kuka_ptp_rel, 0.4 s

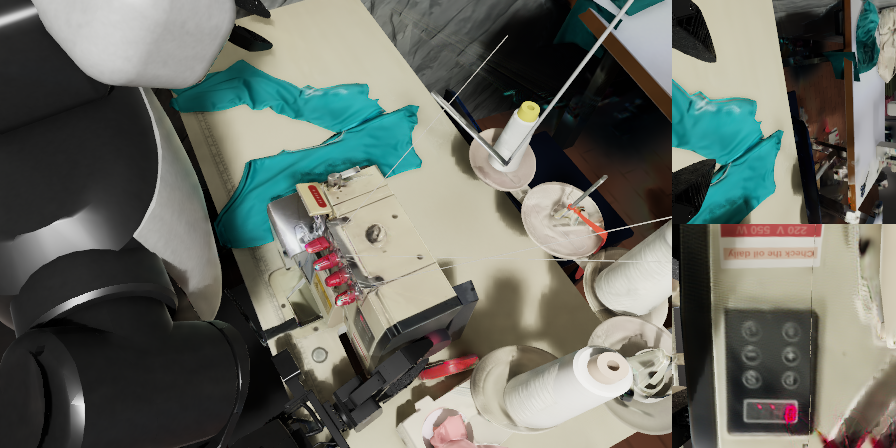R joints 45 -26 14 -113 74 17 -37, 319 -237 105, 99 11 10, -10 1 99, 90. L joints 12 14 44 -131 -17 56 -80, 380 434 177, 75 -33 -57, -38 -93 4, 92. Camera 89 -356 834, 24 45 -86, 88 -48 0

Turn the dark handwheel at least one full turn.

R: PTP_REL {A1 -0.02, A2 0.07, A3 0.01, A4 -0.06, A5 0.10, A6 -0.04, A7 0.15}
R: GRIP(63.1)
